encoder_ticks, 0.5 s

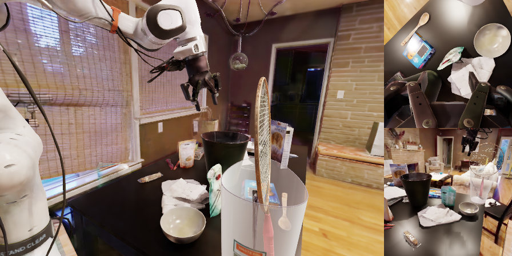R joints -14 -20 -5 -120 -4 118 96, 502 -177 475, 28 -11 -95, -88 35 -30, 66. Camera -6 -596 531, 71 68 -20, 70 -72 2
1892,1825,1994,683,2003,3388,3143,66

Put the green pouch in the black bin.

1915,1851,2053,620,1945,3475,3134,66
